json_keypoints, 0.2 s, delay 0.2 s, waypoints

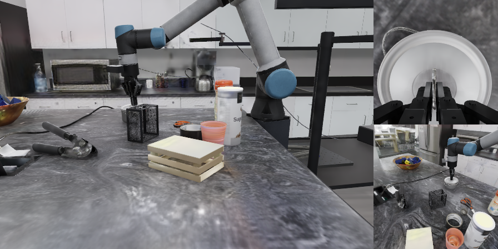R 571 -174 88, -10 -3 -99, 31 -95 0, 4. Camera 860 991 276, -40 -88 -24, -91 42 0
{"arm": {"points": [583.2, -169.5, 207.2, 567.3, -162.3, 87.8, 574.8, -184.9, 87.9]}}

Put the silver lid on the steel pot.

{"arm": {"points": [572.1, -172.6, 202.4, 565.1, -164.2, 82.5, 571.4, -183.1, 82.4]}}
